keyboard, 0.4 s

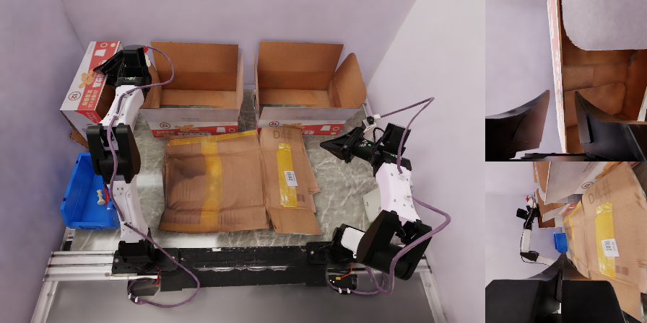R 283 718 491, -69 32 65, 34 94 -10, 0. L -442 684 729, -77 29 57, 30 95 -6, 48. Camera 943, 3 86 50, 100 -4 0

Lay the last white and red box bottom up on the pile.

L> a11 f3 w4 j2
